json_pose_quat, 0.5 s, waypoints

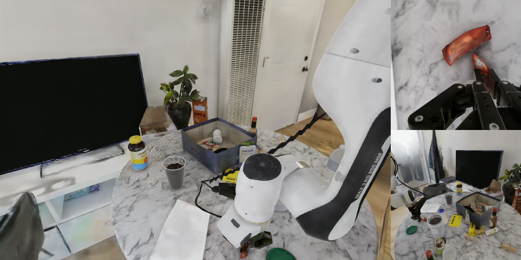R 418 268 14, 9 -11 -99, -80 -60 0, 12. Camera 264 596 583, 65 -61 -46, -69 -72 -2
{"arm": {"position": [0.418, 0.268, 0.014], "rotation": [0.030, 0.893, -0.445, 0.063], "gripper": 0.012}}

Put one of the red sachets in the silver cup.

{"arm": {"position": [0.418, 0.235, 0.092], "rotation": [0.035, 0.866, -0.496, 0.059], "gripper": 0.000}}
